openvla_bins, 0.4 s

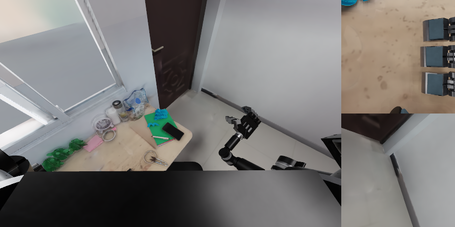R 473 25 871, -18 -8 98, -98 14 -17, 114, tips -112 -40 144, -162 -174 130, -136 -195 131, -109 -214 123. L -228 444 633, -31 69 66, 5 -68 73, 36, tips -110 67 130, -103 106 130, -80 126 130, -58 146 123. Base. Camera 819, -1 -59 -81

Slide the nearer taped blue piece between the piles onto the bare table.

128 128 128 128 128 128 255 128 128 128 128 128 128 128 128 128 128 128 128 73 122 70 133 125 118 89 128 127 129 125 132 129 126 131 129 126 132 129 128 128 128
